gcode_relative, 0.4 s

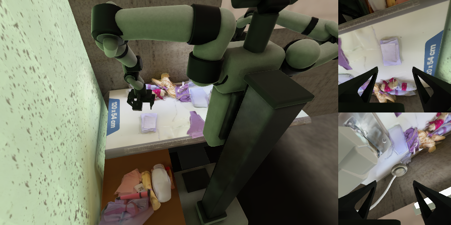R 355 -169 352, 28 3 -96, 63 75 21, 89. L 244 322 144, 2 0 -100, 29 96 1, 84. Camera -414 352 741, 69 -18 -70, -25 -97 0

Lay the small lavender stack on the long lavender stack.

T2 G91 G1 X0.8 Y2.3 Z3.3 A0.0 B-0.2 C0.1 S83.9
